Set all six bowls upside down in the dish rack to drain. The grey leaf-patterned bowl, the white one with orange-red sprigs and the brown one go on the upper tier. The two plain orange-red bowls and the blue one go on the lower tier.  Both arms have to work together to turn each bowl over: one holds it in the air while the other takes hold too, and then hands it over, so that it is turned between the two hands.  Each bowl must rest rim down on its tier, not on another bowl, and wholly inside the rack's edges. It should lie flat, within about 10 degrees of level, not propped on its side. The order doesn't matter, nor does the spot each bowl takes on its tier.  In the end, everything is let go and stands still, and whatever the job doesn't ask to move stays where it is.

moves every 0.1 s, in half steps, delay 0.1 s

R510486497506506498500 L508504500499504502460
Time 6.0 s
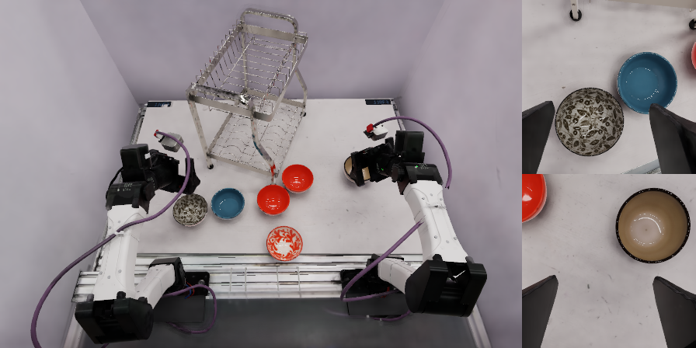C559 R573691369469569566591501542086 L438684359533563571594488467086

R517472495511510496500 L516506499500508506460
R534462494517518493500 L544514499500518513467
R546454492521526494500 L568520498499528517493
R542470495515524495500 L601528496498542521500
R534488500508520498500 L621530498499550525500
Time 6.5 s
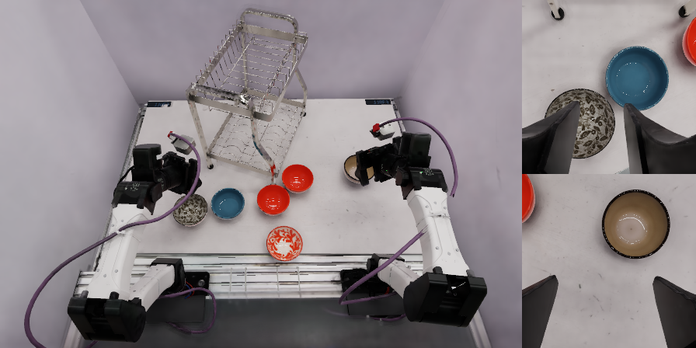C559 R578686368478564574594494533086 L448686357539566564588492453041

R518498505502512499500 L637534502500552527500
R511498507502506499500 L644532506504550528500
R506496506 L648522513508542525500
R504496507 L653510520510534520500
R504496507 L655502528511524515500
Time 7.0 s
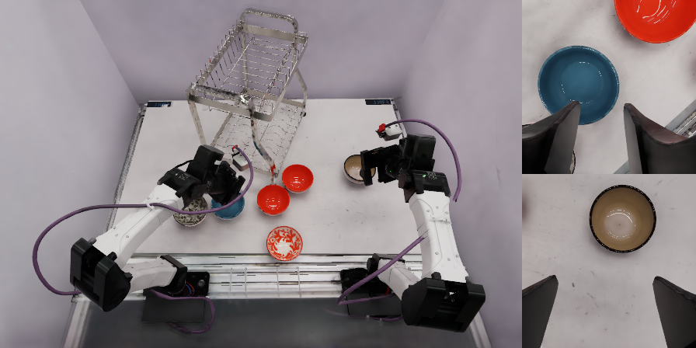C559 R580686367481564574595493530086 L478700352545581538564501423041

R502496506 L656508531508516512500
R502496506 L653518535506506513500
R502494506 L650524540506502513500
R502496506 L643530550510498514500
R501496504 L635536559515498514500
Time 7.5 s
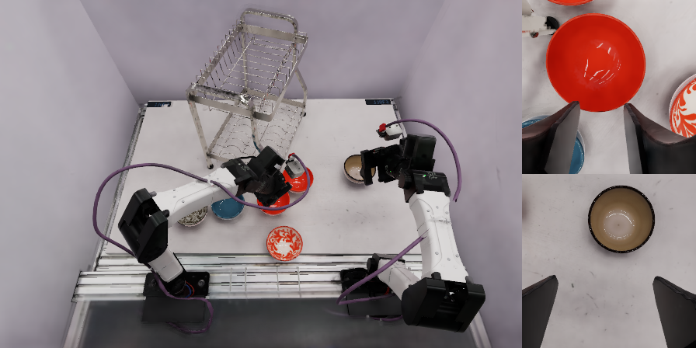C559 R580686368482564575596493529086 L508710355538587531552507415041

R501498504 L612536560515498514500
R499498502 L594532559514500512500
L562518546513500509500
L540504534510500505500
L520490519509500501500
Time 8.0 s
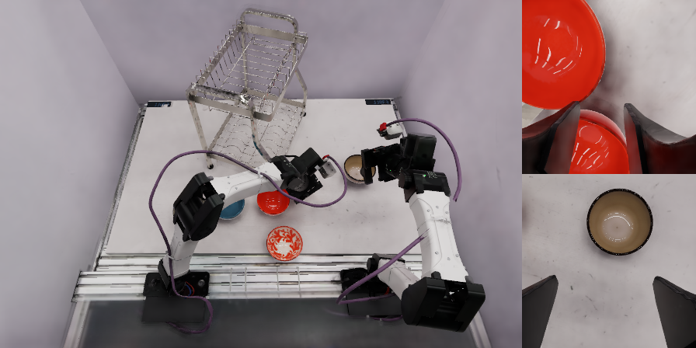C559 R580686368482563575596493528086 L526720363531589534550515415041

L515482514508500500500
L509482510506500500500
L509482510506500500500
L509482510506500498500
L509484508
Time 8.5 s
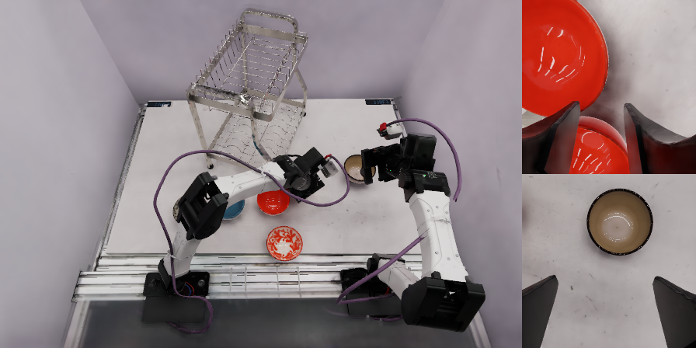C559 R580686368482563575596493528086 L527720365530588536551517415041

L508488506
L506490505
L502496501
hold
hold
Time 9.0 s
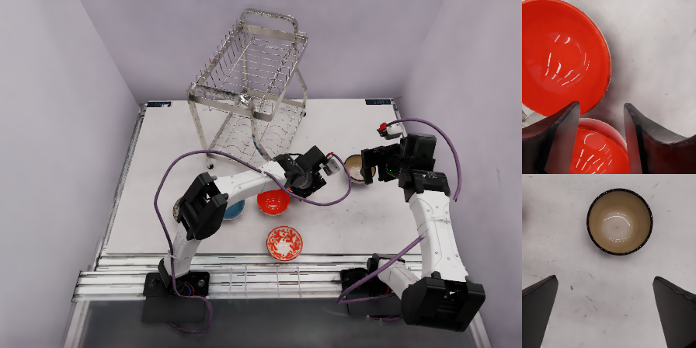C559 R580686368482563575596493528086 L528718365531587538551518416041

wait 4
L510510505
L520518511
L531536518
L534546523
L528540523
L525528521
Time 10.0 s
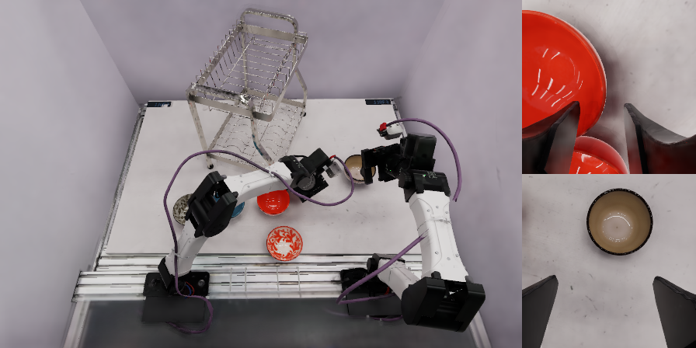C559 R580686368482563575596493528086 L530725367528589536550518415041

L523506520504500493500
L520490519506500492500
L518484517506500492500
L515484514506500492500
L512488513504500493500
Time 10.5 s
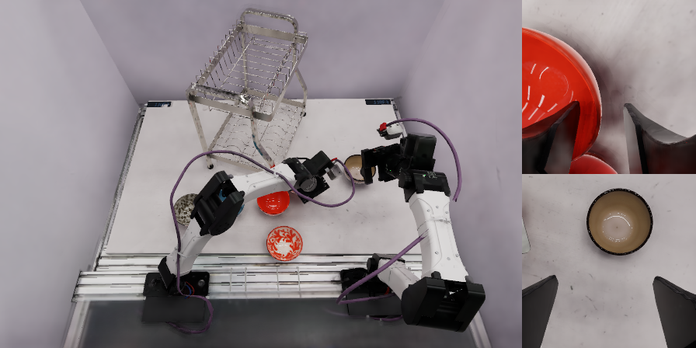C559 R580686368482563575596493528086 L532729368528589535549518415041

L512488513504500493500
L511488509504500493500
L510490505503500495500
L507492502
L502494501
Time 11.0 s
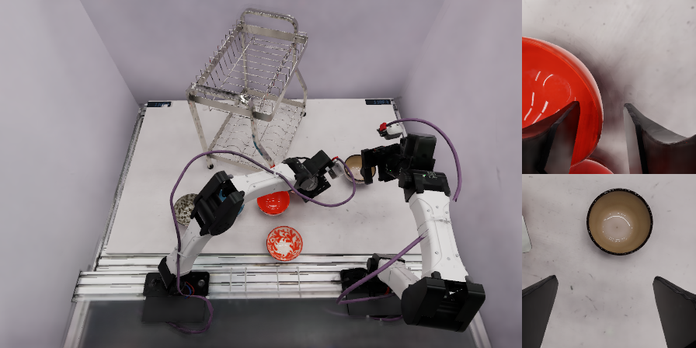C559 R580686368482563575596493528086 L533728369530588537550519415041

hold
hold
hold
R500500500500500500484 L499498498500500500460
R500500500500500500484 L499498498500500500460
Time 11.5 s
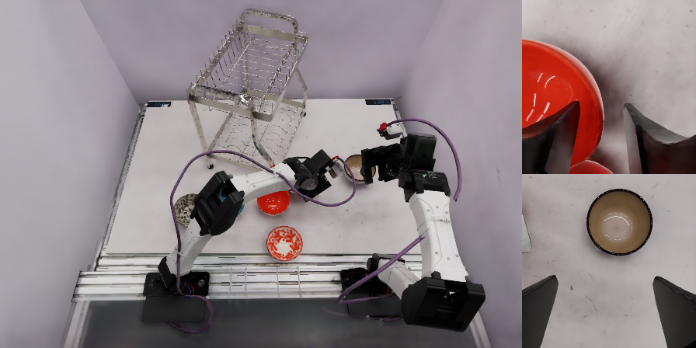C559 R580686368482563575596493528082 L534728369531588537550519415025

R499496498502502501488 L499498498500500500475
R499490498505502503500 L497502497498500501494
R501484496509510510500 L496498495498500501494
R502478493512518517500 L494496495498500501494
R507476488518534538500 L491480492497500503494
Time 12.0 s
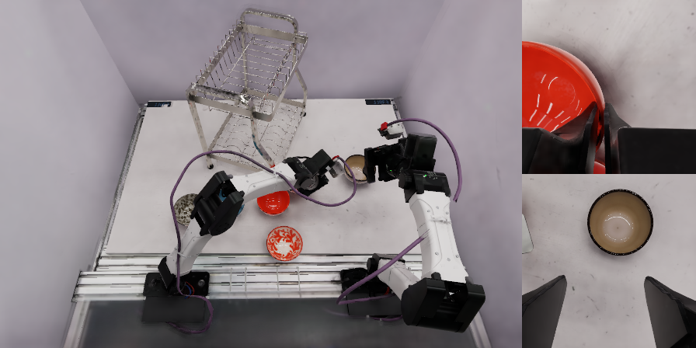C559 R580684368483562577597495525070 L534727370531587538550520415007

R512482484521548556500 L486464490495500506494
R516496476522564579500 L495410491501502496494
R513498475526570597500 L504362493507506488495
R507494477530570610500 L516304485525512467495
R504488480534566617500 L527250479544518447495
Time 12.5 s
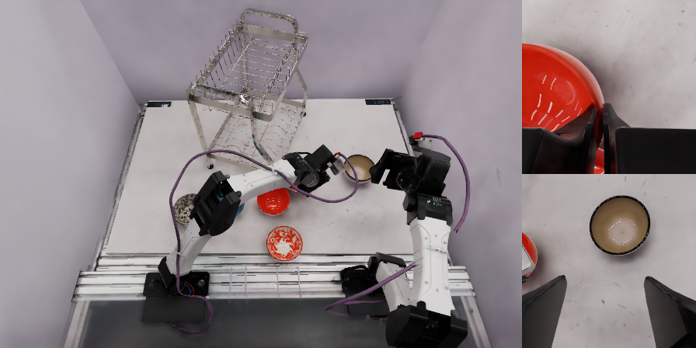C559 R586683361497546589593534485070 L534717369533586538549518415006

R485480484535554619500 L511256461556518437495
R470476484537542620500 L503286449563516433495
R438466490537520612500 L485340450560504431495
R414462493535502606500 L478372461560492429495
R383458500528480590500 L463382469555480420495
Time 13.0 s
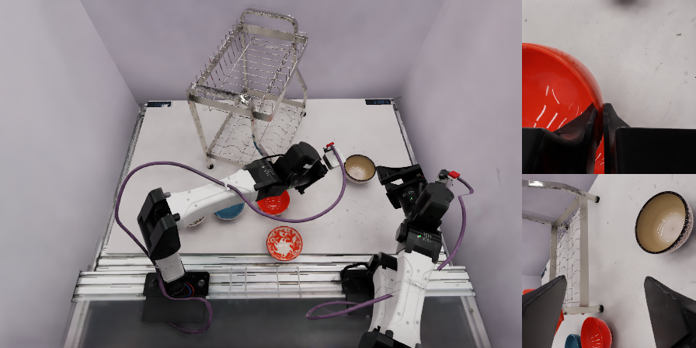C559 R582680356501525597544587477070 L530683356564554555549526417006

R359460506522462577500 L451370471553472408495
R354456503516456560500 L434358470545466394495
R360452501517456549500 L420350466537464382495
R362444501517458541500 L409358463526466373495
R361446503516460537500 L397370458519470371495
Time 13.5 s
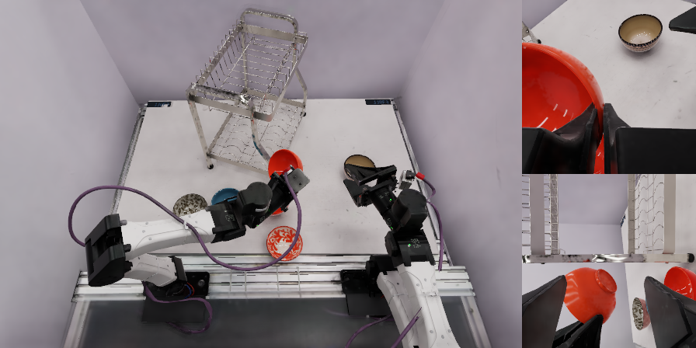C559 R550673355460510591513599495070 L517670346569506572570516431006

R357448504511464534500 L406398460510478384495
R354446503510466532500 L413416462504486398495
R375452503509474529500 L437440473500492425495
R396448503512482526500 L456462480498496446495
R427442500513490523500 L474474489500498465495
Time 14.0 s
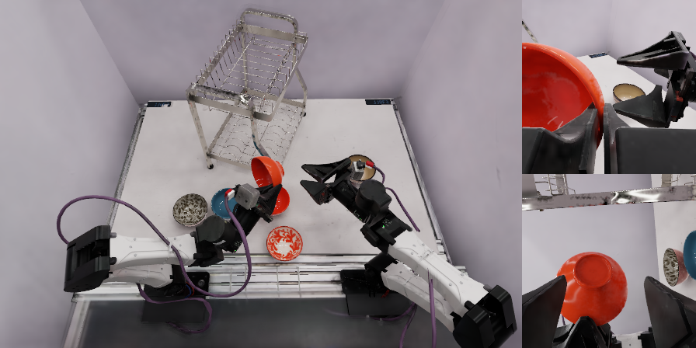C559 R520673354435509576503600491070 L505661340557472577576482438006

R444446496513492521500 L483486493499500477495
R470448497514498517500 L491492497500500485495
R487460500512500513500 L495498497499500490495
R498468501511502509500 L497502497498500494495
R502474499509502508500 L499506496
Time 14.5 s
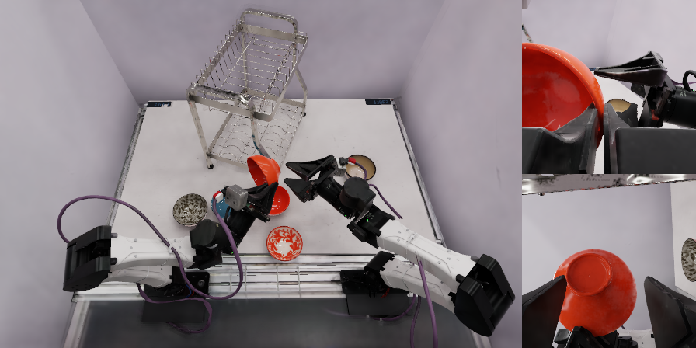C559 R513669354432503574497600494070 L503658339553466578575476438006

R500478500508502506500 L501508496
R499480498508500506500 L501506498
R499484498506500505500
R499490496
R499496498
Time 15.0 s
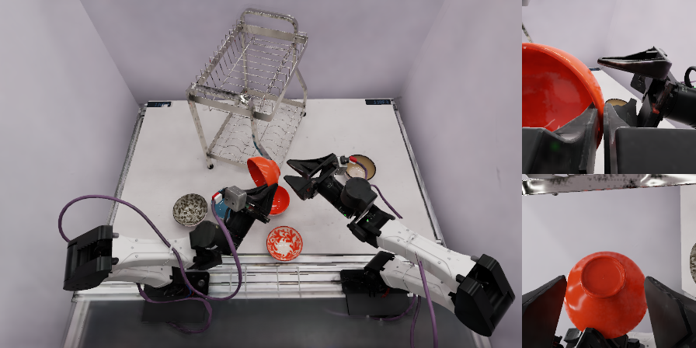C559 R513667354433499574494600496070 L503659339553467578575475438006

hold
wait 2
R494496508504506499500
R487492519506510498500
R466492519505512496500
R453490517505510494500
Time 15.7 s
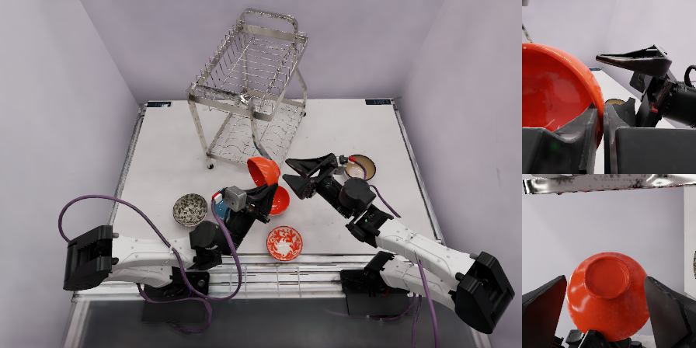C559 R511665355434497575493600498070 L503659339553467578575475438006

R454494506505506494500
R466500500503504495500
R487498500503504497500
R497500503503504497500
R499500504
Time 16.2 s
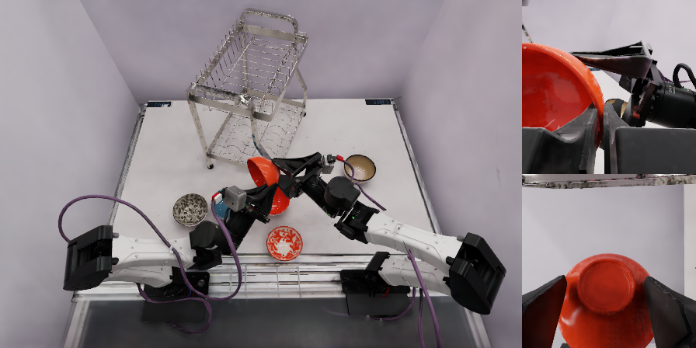C559 R504665355435499576496600498070 L503659339553467578575475438006

hold
R499502502
R499504502
R498504501
hold
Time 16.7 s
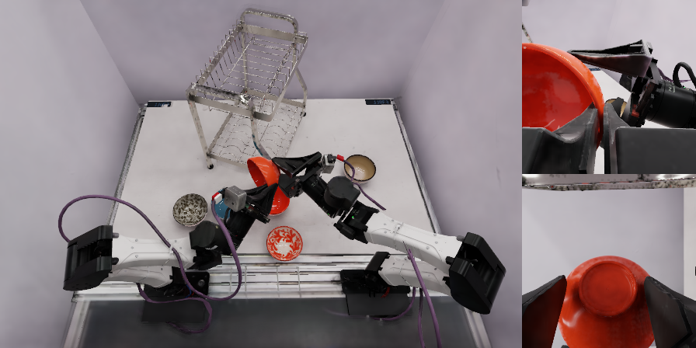C559 R504665355435498576497600499070 L503659339553467578575475438006

hold
hold
hold
R500500500500500500495
R500500500498500501495
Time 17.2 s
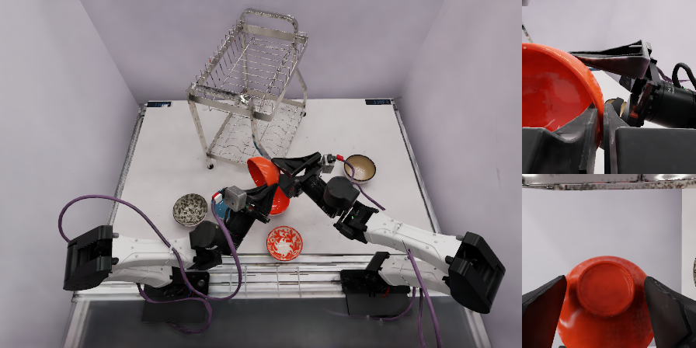C559 R504665355435499576497600499069 L503659339553467578575475438006

R500500500498500501490
R500500500498500501490
R500500500499500502490
R499500498499498502490
R499498496499498502490
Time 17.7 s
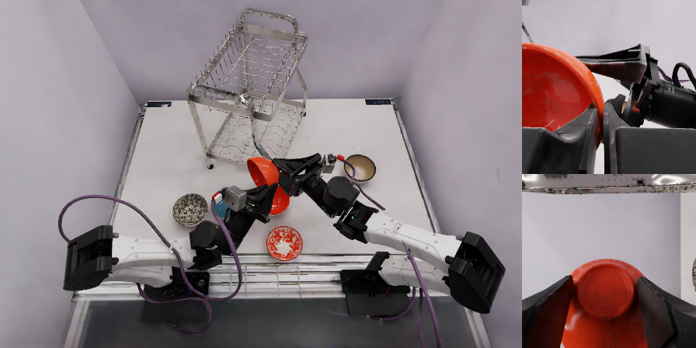C559 R504666356437499578497600499056 L503659339553467578575475439006

R499498496501498502490
R496498495501496502490
R496498495501496502490
R496498495501496502490
R496500493500496500490 L504502499
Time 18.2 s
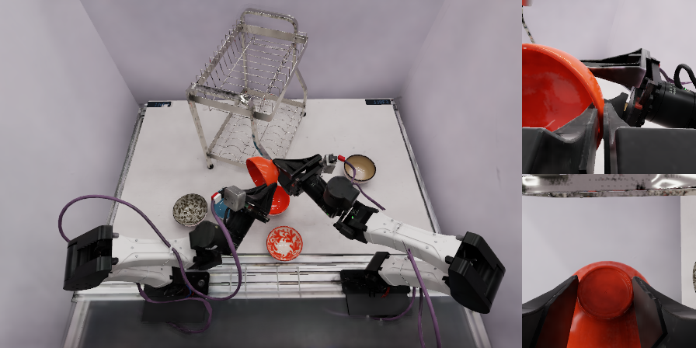C559 R505666356438499578497600499048 L502659339552467579575474439006

R496500493500494500495 L504502499
R496500493500496500495 L504502499
R496500493500496500495
R496500493500496500460 L503502497502504499535
R496500495 L503502497502504499535
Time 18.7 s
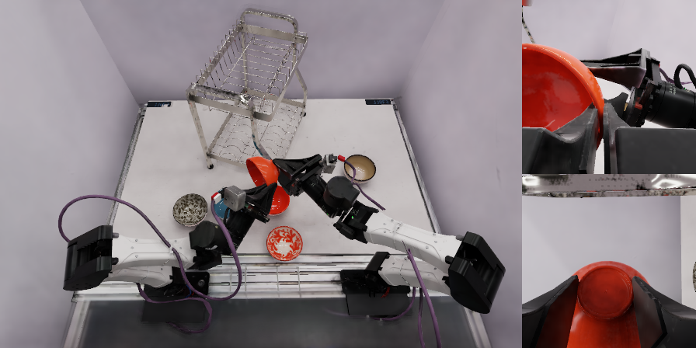C559 R504666356437499578497600499048 L502659339553466578575474439010

R498498494500496500490 L499498496502502499529
R508494506 L486496502499496496500
R524492516501504502490 L465496494498490492500
R538490522503502503490 L447494483499486490500
R565496543513498494490 L433522464496486501500
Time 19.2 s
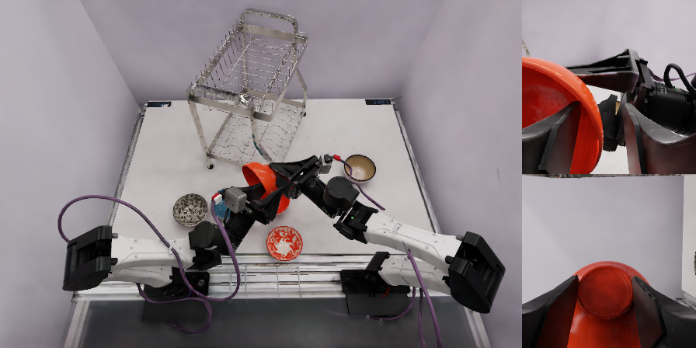C559 R503665354430498572497600499048 L503658336556465575572475435040

R587506559522498485490 L425548454496484514500
R610522579545500461490 L427584468496482541500
R616534586563500441490 L435614486497478566500
R605552595580496419490 L445636517499476590500
R588566603590494405490 L450656534499476607500
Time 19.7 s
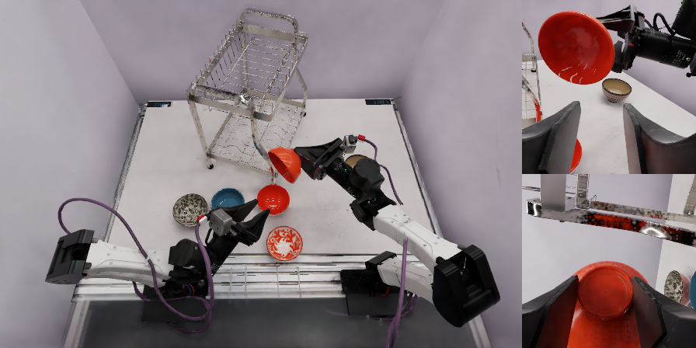C559 R525668371432497573517596520048 L493667326561474575574487434040

R562570606599484399490 L451668544495482621500
R547562605606476396490 L449672551491486628500
R539558607612470401490 L443648547481492621500
R538562610615468404490 L439622540471498609500
R534560603603472420490 L437610532458500601500
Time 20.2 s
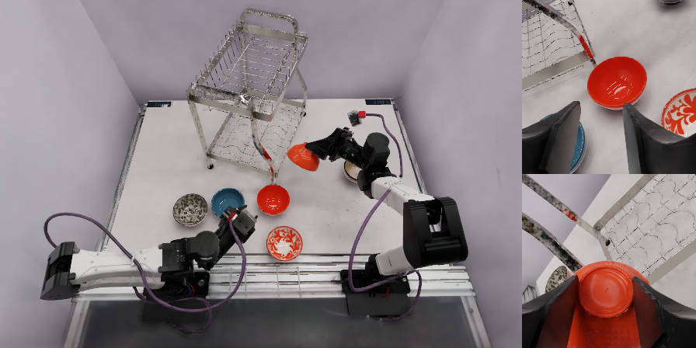C559 R533683391419504559552552568048 L486693334559522577570534437040

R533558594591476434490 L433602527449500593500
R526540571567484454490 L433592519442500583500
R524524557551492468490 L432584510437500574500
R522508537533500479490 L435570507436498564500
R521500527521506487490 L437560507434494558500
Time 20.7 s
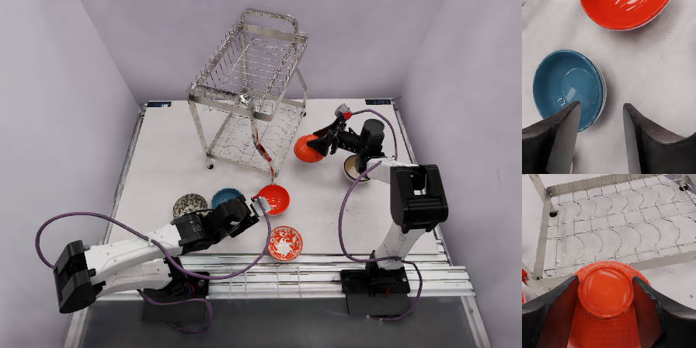C559 R535692402412506547547508588048 L476712339533575557551536422040

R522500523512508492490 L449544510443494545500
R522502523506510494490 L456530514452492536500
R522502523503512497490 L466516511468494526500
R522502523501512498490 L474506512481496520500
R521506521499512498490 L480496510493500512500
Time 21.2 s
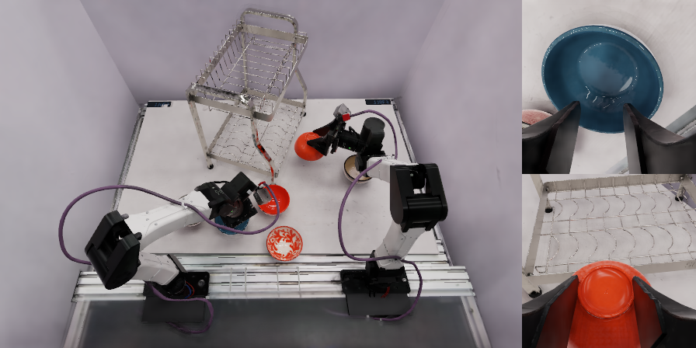C559 R536691403412505546546502589048 L470721341513595529550519416040

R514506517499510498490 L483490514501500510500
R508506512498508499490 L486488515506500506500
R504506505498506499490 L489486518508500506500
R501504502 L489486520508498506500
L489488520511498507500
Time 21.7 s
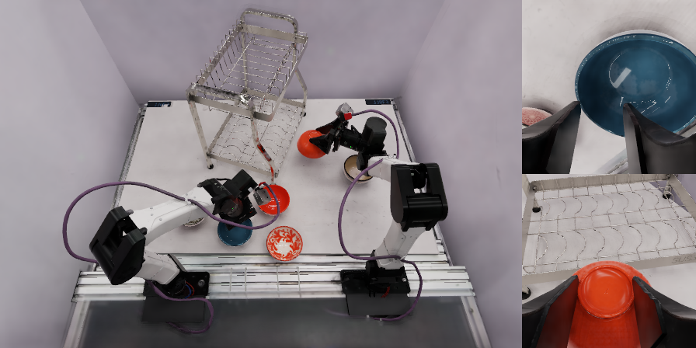C559 R538692405414506550550500586048 L469721340512596525549516415040

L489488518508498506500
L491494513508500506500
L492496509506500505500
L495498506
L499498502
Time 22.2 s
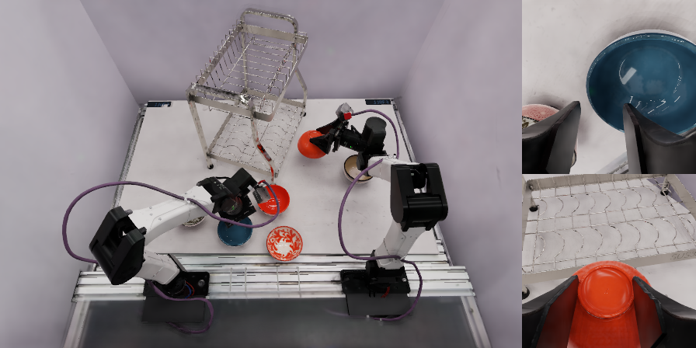C559 R538692406414507551552501586048 L468720342509595529549521415040

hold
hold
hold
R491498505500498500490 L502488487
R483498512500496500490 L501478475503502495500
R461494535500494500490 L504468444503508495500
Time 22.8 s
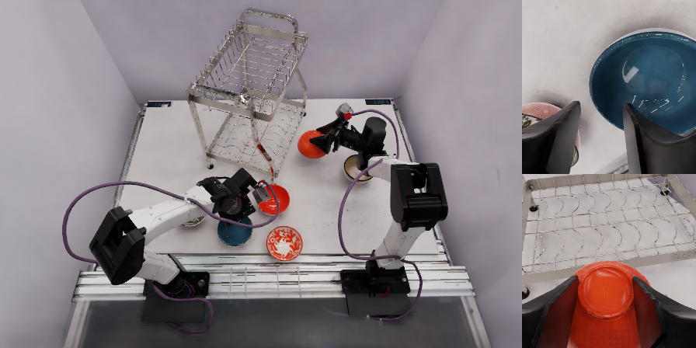C559 R538692406414507551551501586048 L468719342509595529549521415040

R435494555500490500490 L508464418501512496500
R400504570498492501490 L517476392498522499500
R378514573 L517494380494526502500
R369520570 L518524396495526504500
R368518566494502500490 L516546418495522504500
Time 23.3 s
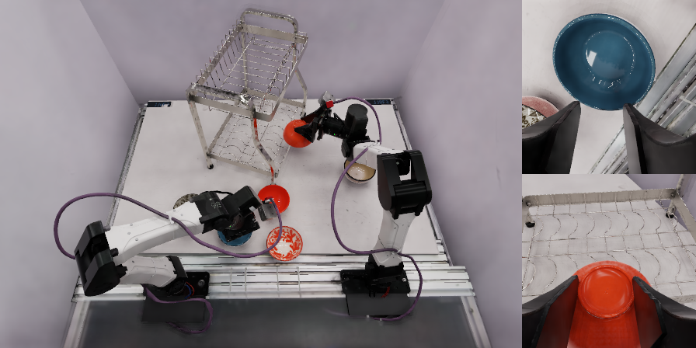C559 R519690418411505545545498589048 L475711324520593529531522408040

R389518561496504499490 L508566458495510506500
R406520556496506499490 L507574488
R418534552494508500490 L510572505
R420548552494508500490 L512566511
R411558552494506500490 L513556515499496498500
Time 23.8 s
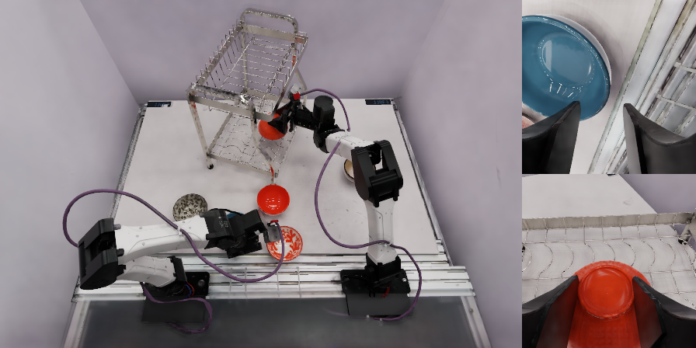C559 R500692427411506544544497590048 L475721319517595526524521405040

R404562548494504500490 L510552514
R416552540494502500490 L505546509498496501500
R430540532 L499542502
R455524522 L498530501
R468512518499502502490 L498524499
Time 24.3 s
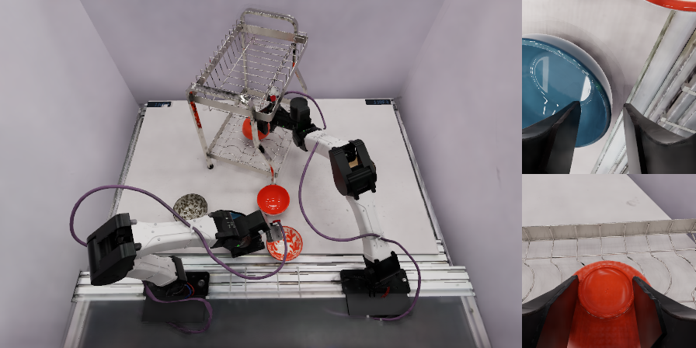C559 R484703436411508544544498590048 L477728321517595526526521406040

R481506512 L495518497
R485504507 L493518498
R488506502 L493518496
R489504499 L493518496
R489504499 L493516496
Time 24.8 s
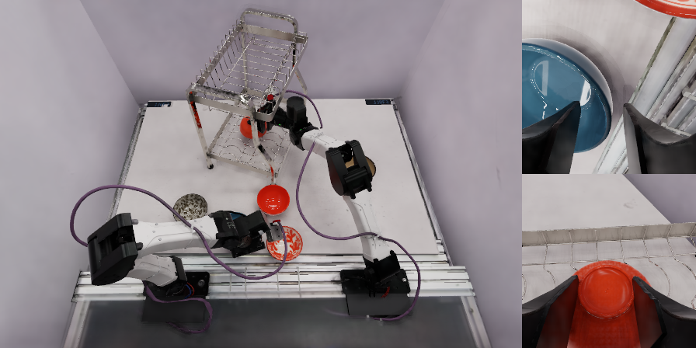C559 R483704437411507545545498589048 L477729322517595526526521406040

R489504499 L497510497
R491502499 L499504498
R496498499
R500494500
R502494501
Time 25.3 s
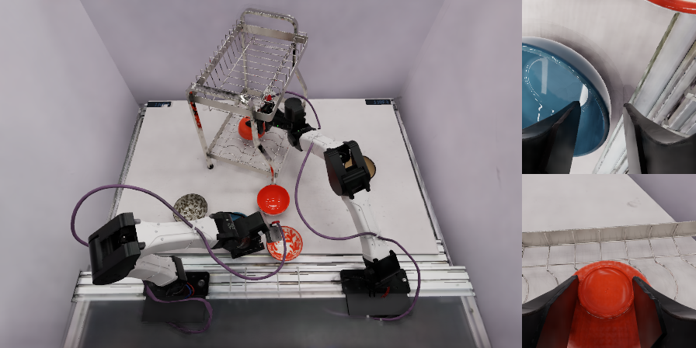C559 R481705437411508545545500589048 L476730321517595526527521406040

R502494501
R502494501
R502494501
R502494501
R502494501
R502494501
R502496501
hold
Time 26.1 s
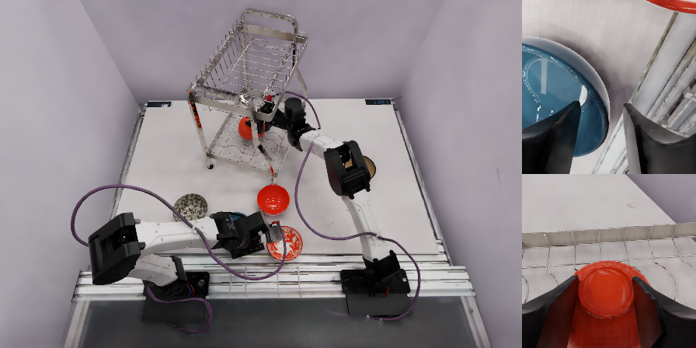C559 R481704437411507545545500589048 L476730321517595526527521406040

hold
hold
R502490499502500501538 L500500500500500500460
R502482499502500501538 L500500500500500500460
R505464496502500501535 L500500500500500500476
R508452491 L499500498500500500494
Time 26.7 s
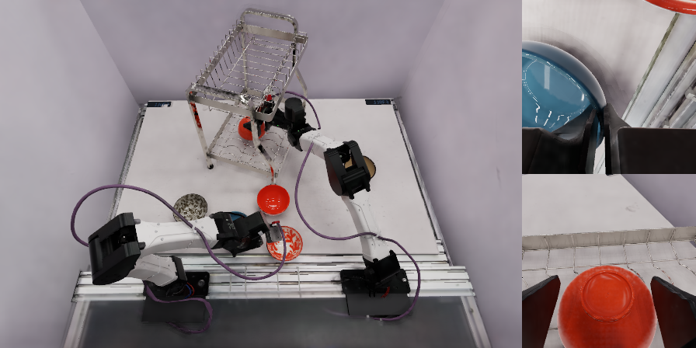C559 R481704437411506545545498589083 L476730322517595526526522406007

R515428487502500501500 L498496499500500500494
R519404481 L495494497500500500494
R533410477502500501500 L490476495499500502494
R542434474 L485458492
R549474470 L494416500505498496494
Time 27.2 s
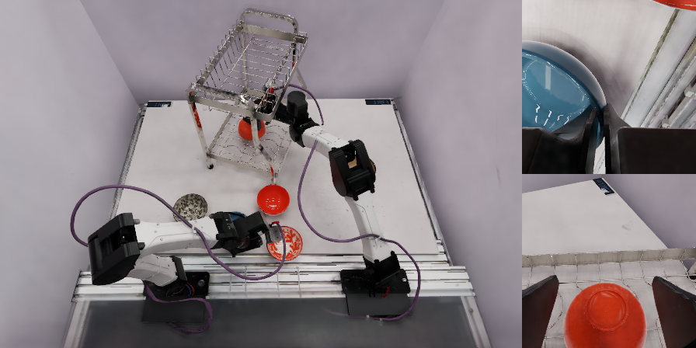C559 R483689436411501546546495589085 L475730320515596524525520405007

R551500468493498498500 L513376515514494485494
R550508459492494502500 L547338538533488456494
R549496456494492506500 L565320549548480437494
R559476440493492512500 L565324555554472425494
R566462428493490517500 L572328557556468416494
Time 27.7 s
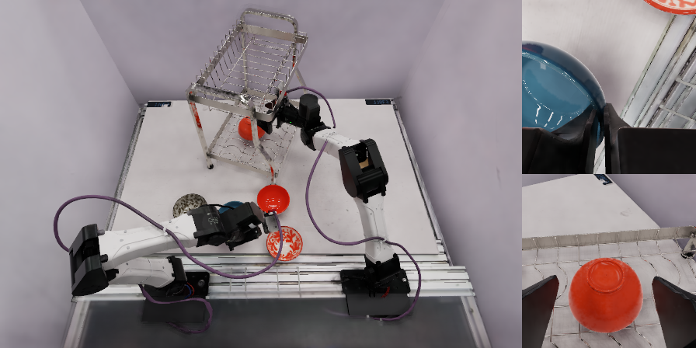C559 R494693431412503547547500588085 L480707323534586538535526410007

R581458398479492521500 L580328561552462404494
R590456378468492525500 L589320565551458392494
R586454356450498528500 L588318563544456384494
R576448347439502531500 L585320560538454378494
R554440343428510537500 L579318553530458374494
